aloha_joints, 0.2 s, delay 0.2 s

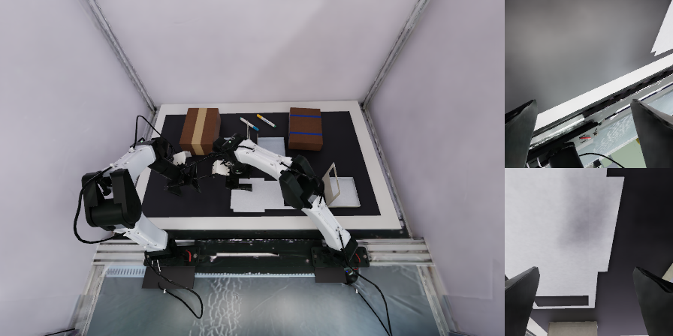R joints 51 139 124 -75 2 -39, 299 27 53, 2 -1 -100, 100 1 2, 90. L joints 6 97 62 -61 26 10, 239 265 74, -3 -46 -89, -2 -89 46, 89. Camera -101 -15 855, 49 3 -87, 1 -100 -3
[0.109, 1.689, 1.083, -1.066, 0.455, 0.168, 0.95, 0.886, 2.422, 2.161, -1.306, 0.028, -0.677, 0.96]

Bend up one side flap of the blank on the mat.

[0.109, 1.689, 1.083, -1.063, 0.458, 0.168, 0.96, 0.887, 2.408, 2.081, -1.223, 0.029, -0.668, 0.98]
